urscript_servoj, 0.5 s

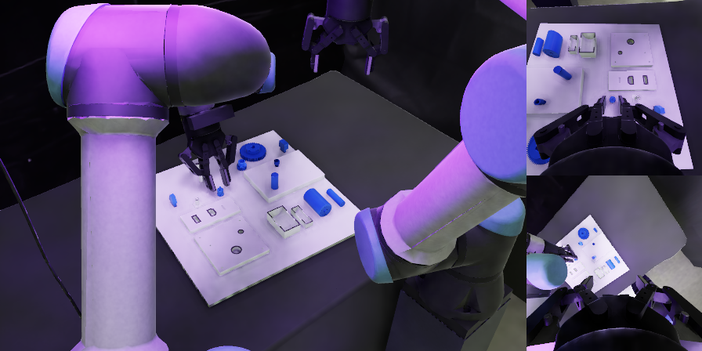R joints -204 -117 116 -90 -89 19, 330 -248 321, 2 1 -100, -68 -73 -2, 85. L joints -220 -51 84 -98 -105 151, 494 -73 41, -48 7 -88, 13 99 0, 26. Camera -272 427 835, 59 -48 -65, -63 -77 0
servoj([-3.5652, -2.0505, 2.0303, -1.5668, -1.5531, 0.3237]) # right
rq_move(0) # right
servoj([-3.8411, -0.8922, 1.4693, -1.7117, -1.8297, 2.6284]) # left
rq_move(177) # left

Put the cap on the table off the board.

servoj([-3.8420, -0.8886, 1.4811, -1.7265, -1.8301, 2.6274]) # left
rq_move(176) # left
